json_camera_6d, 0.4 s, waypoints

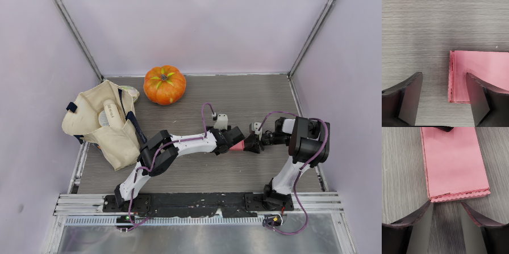R 270 88 1028, -86 13 49, 15 -85 50, 40. L 124 61 1022, -1 -27 96, 100 -4 1, 65. Camera 962, -2 -50 -87
{"right": {"position": [0.270, 0.088, 1.028], "rotation": [-0.482, -0.502, -0.718, 0.151, -0.855, 0.496], "gripper": 0.040}, "left": {"position": [0.124, 0.061, 1.022], "rotation": [-0.034, -0.962, -0.271, 0.999, -0.037, 0.005], "gripper": 0.065}}

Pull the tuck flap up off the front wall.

{"right": {"position": [0.271, 0.093, 1.023], "rotation": [-0.482, -0.502, -0.718, 0.149, -0.855, 0.497], "gripper": 0.040}, "left": {"position": [0.123, 0.066, 1.021], "rotation": [-0.008, -0.967, -0.255, 1.000, -0.011, 0.013], "gripper": 0.065}}
